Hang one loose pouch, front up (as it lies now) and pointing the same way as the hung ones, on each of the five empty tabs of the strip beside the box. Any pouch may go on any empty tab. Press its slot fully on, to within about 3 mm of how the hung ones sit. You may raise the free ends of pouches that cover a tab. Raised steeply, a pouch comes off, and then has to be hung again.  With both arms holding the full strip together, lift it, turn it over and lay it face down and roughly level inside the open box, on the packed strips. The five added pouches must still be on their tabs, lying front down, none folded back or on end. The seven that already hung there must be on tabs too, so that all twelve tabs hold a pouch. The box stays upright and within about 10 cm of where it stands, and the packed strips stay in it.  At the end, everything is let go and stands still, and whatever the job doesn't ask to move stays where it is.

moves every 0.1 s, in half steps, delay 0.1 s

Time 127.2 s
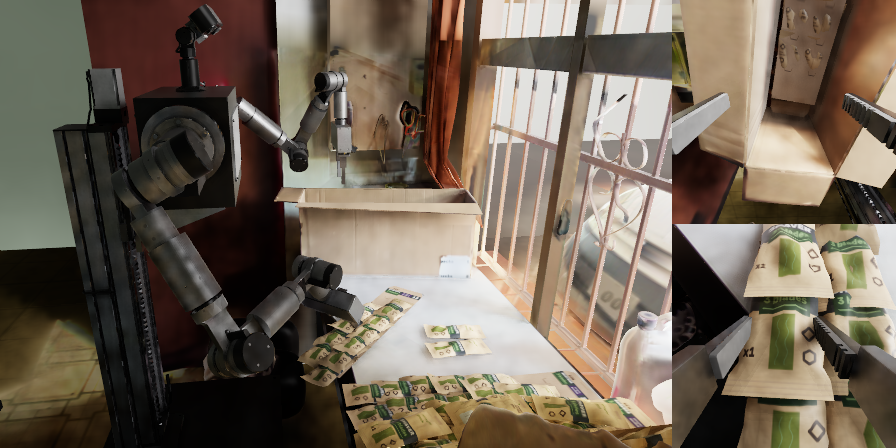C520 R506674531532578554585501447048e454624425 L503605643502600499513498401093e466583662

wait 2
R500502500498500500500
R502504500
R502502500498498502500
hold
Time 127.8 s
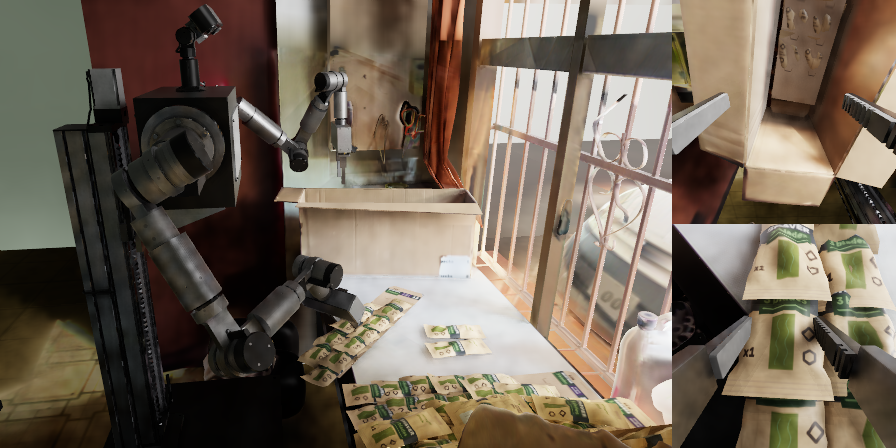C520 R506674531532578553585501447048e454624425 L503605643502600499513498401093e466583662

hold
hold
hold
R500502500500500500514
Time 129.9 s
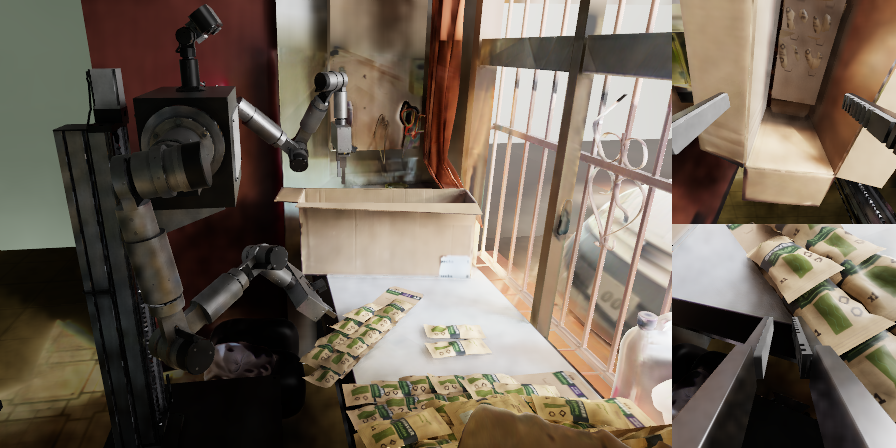C520 R496669536558570541539520410012e422628441 L503605643502600499513498401093e466583662

R496522518514528502492
R508516513508516501500
R517516508506516501500
R517516510506514501500
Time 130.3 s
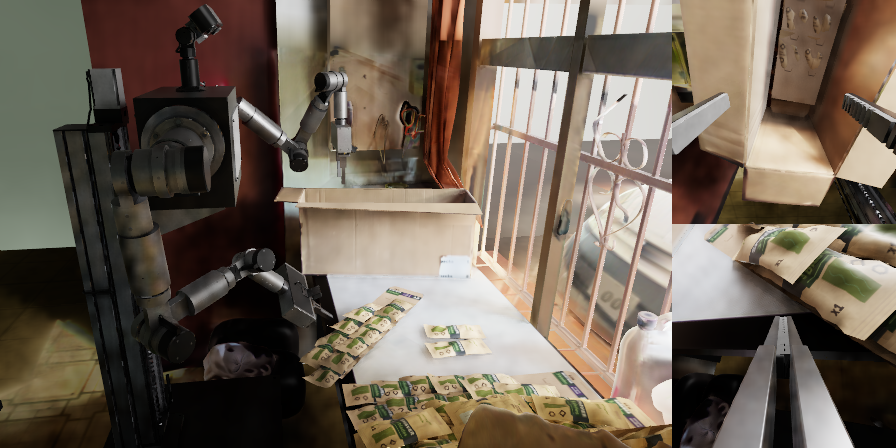C520 R496674539565568535520529406000e412625449 L503605643502600499513498401093e466583662

R509508507504508501500
hold
hold
hold
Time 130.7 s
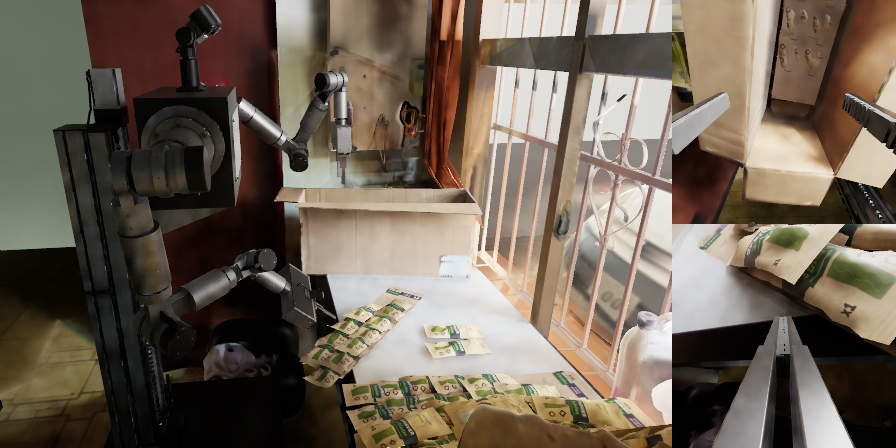C520 R497676540566567533515531406000e413625452 L503605643502600499513498401093e466583662

hold
R517500494
R536502491500498500500
R533496493
R525488495
R516484500
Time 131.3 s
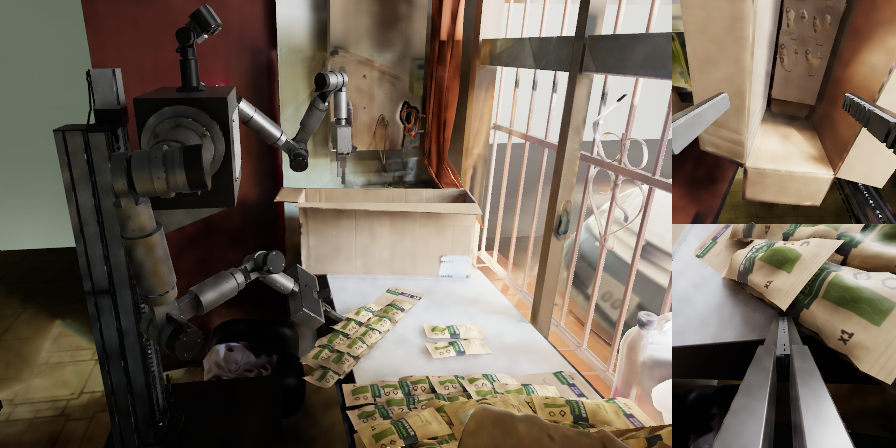C520 R503675539566567534516532407000e416626451 L503605643502600499513498401093e466583662

R510480503
R509480505491488489500
R511482506485476478500
R513490506485476480500
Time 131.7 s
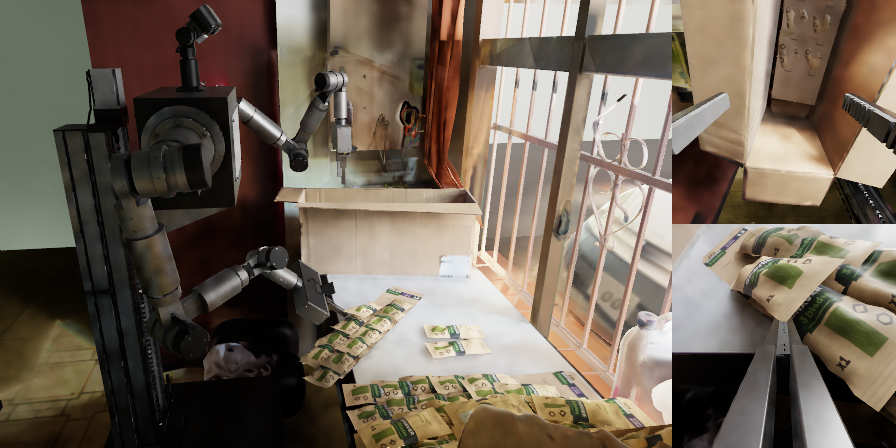C520 R505671540567565535523527406000e419626451 L503605643502600499513498401093e466583662

R515498508484480482500
R513498508488484484500
R509500505491488489500
R506500503497496495500
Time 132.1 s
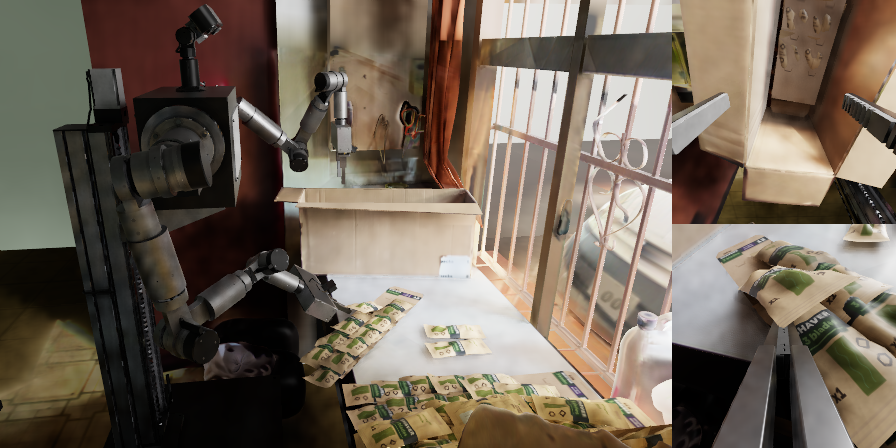C520 R508670541570560539539513409000e424628447 L503605643502600499513498401093e466583662

hold
hold
hold
R508500501494496497500
R514498504491490493500
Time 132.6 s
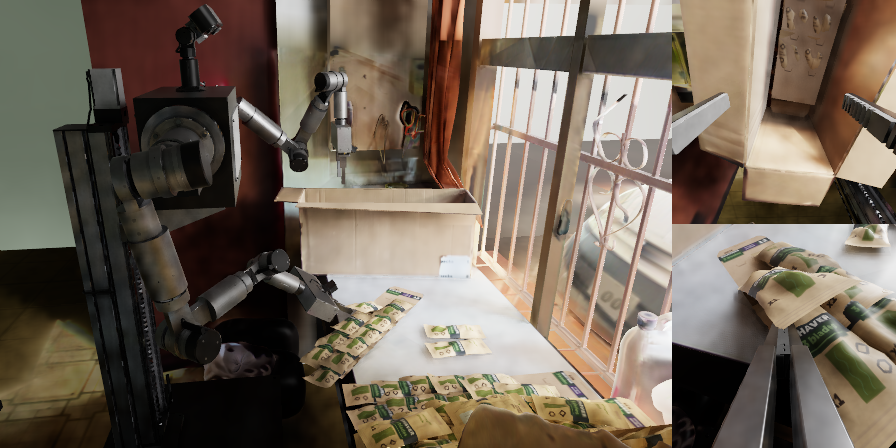C520 R509670541571559539541511409000e425628447 L503605643502600499513498401093e466583662

R525496508486486488500
R533498511480484487500
R532500515489490492500
R532504517
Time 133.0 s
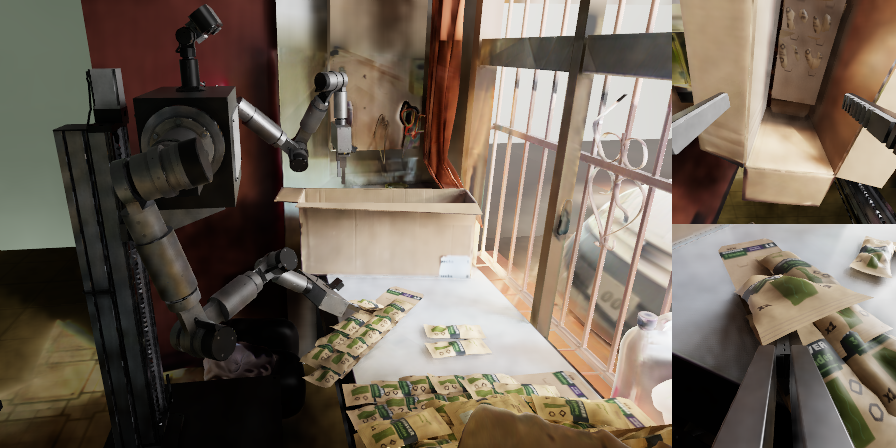C520 R514670543571558539550497414000e432628447 L503605643502600499513498401093e466583662

R517512510
R503516505
R500516500
R500516500
